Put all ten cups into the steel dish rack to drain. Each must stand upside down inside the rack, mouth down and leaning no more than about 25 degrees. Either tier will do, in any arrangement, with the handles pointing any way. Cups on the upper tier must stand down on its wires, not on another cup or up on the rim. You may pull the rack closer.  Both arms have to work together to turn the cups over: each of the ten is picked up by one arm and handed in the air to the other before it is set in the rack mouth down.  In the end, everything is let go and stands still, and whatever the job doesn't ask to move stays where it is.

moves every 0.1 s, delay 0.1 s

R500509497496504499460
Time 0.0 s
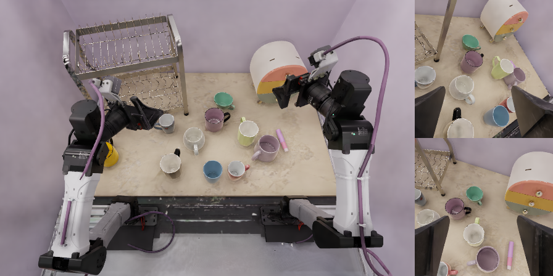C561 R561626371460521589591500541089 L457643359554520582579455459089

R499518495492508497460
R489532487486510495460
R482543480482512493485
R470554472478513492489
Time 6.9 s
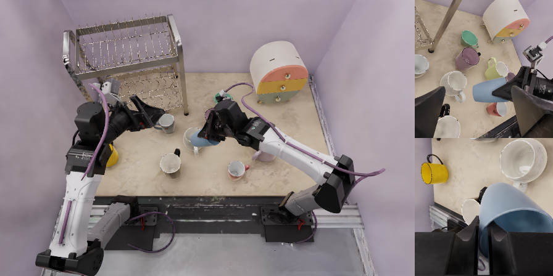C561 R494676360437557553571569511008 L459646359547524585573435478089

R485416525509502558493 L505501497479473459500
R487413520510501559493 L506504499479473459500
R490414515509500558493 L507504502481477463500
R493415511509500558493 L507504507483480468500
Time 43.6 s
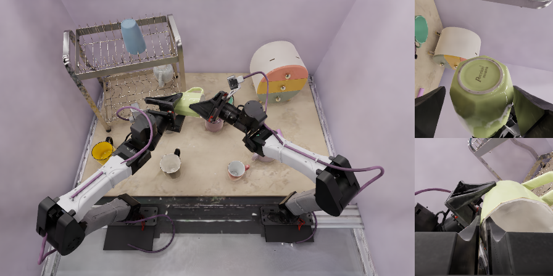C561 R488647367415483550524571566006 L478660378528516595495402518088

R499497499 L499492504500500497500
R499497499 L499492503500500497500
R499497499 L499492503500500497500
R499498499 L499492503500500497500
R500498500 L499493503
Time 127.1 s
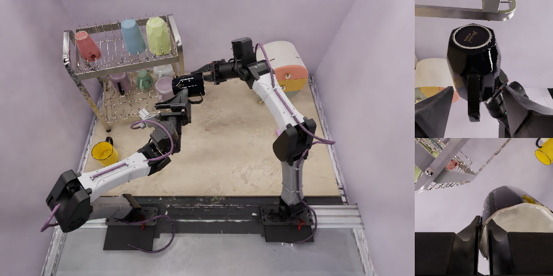C561 R487649400411540523513570430008 L481653381498495600492400495067

hold
hold
hold
L500501501500499500460
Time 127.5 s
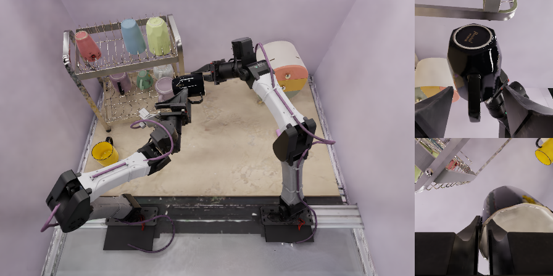C561 R487649400411540523513570430008 L482653381499495600492400495067

L500501501500499500460
L500501500500499500460
L499499500501499499471
L499498499501499499476
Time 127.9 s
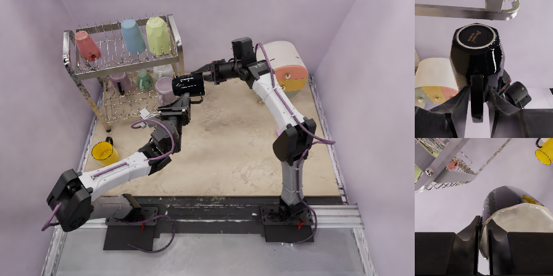C561 R487648400411540523513570430008 L482654381499496600493400496020

L498497499501499499486
L499497499501500499486
L499497499501500499486
R499501500500500499529 L499497499
R499502499500500499529 L499497499
R507502497499499499526 L500498499
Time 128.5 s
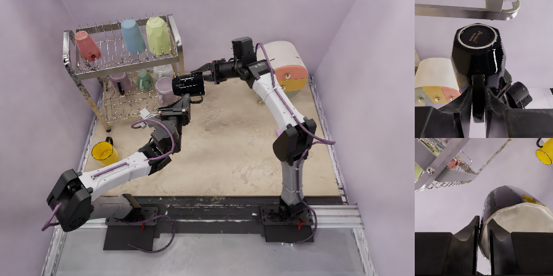C561 R487646400411538524512572431034 L482655381499497600493400496015

R515508495497498498500 L501497499501501500490
R533506494496498498500 L495501499501502503490
R548504492496498497500 L489504498500502506490
R550504492498499496500 L474511499499503515490
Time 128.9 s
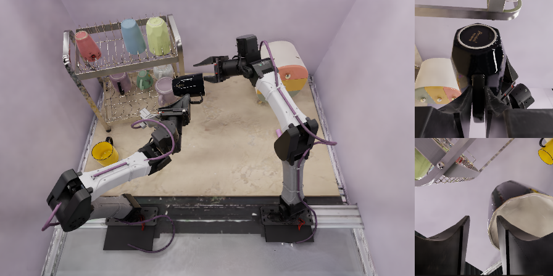C561 R492646402411538524512572431036 L482656381499497600495400497015

R544504491500499495500 L461514498499503523490
R525514487506498490500 L447518500500503532490
R509527483510497485500 L443520500500503538490
R490545477516496477500 L445521502501504542490
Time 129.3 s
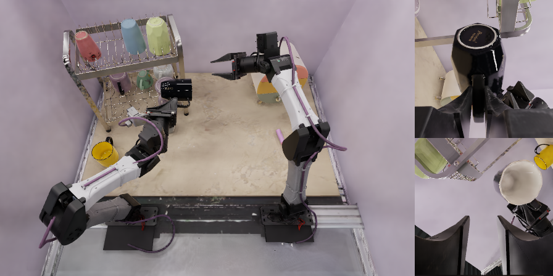C561 R506644403413540529514576437036 L464663383496501600521402502015

R479557473522496470500 L449522502501504545490
R466564467526495465500 L452519504502504546490
R460565466530495462500 L453515505503504547490
R460566468532496461500 L452511507504504547490
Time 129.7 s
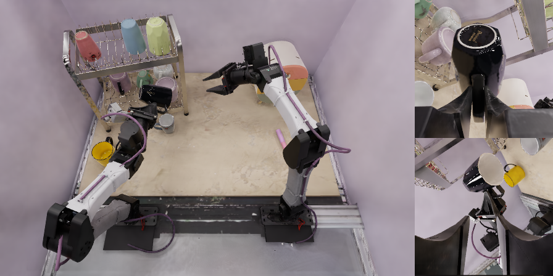C561 R495660392423556531539580454036 L444674385492506600559420509015

R461568470533497460500 L451507508506503548490
R464564476534496461500 L450502513508502548490
R466558482535496461500 L450501518509501548490
R469551493536493462500 L452498526508500544490
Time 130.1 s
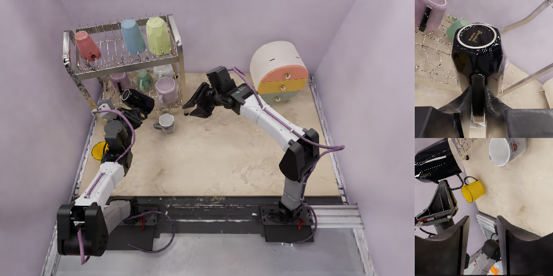C561 R478675377438567542567572484036 L425683388488509599586452515015

R471553502535492461500 L453494530508499541490
R474554517533489461500 L465488536508499532490
R478547527533487461500 L473479542510499525490
R486528542532485466500 L480470545511500519490
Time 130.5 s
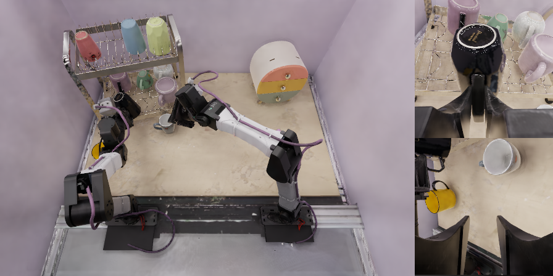C561 R465687376451567555585550516036 L412697396483517597596481520015

R491514551530484470500 L481467544512500517490
R495506556527485476500 L479473537510499515490
R497506556525487479500 L478482532507498514490
R501521552521490480500 L479488524505498512490
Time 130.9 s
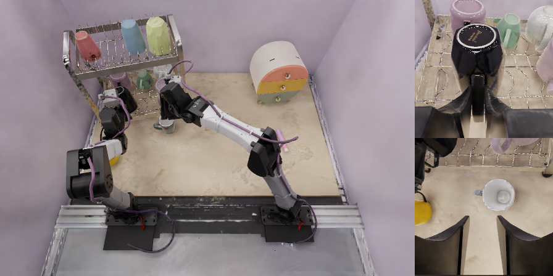C561 R458685391451558565587527541036 L407700406482517597598493520015

R499533547518491481500 L480489519505498511490
R502546531511494483500 L486481513507499508490
R505551518505497485500 L490477510508499506490
R507540507501500489500 L493477507508499504490
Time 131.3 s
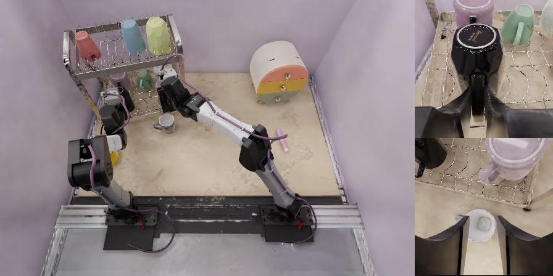C561 R457692402452555569585512551036 L404704409480519596598499520015

R506530503500501492500 L494476507509500503490
R506526502500502493500 L494477507509500503490
R506527502499502493500 L494477507509500503490
R507528501499502493500 L494477507508499503490
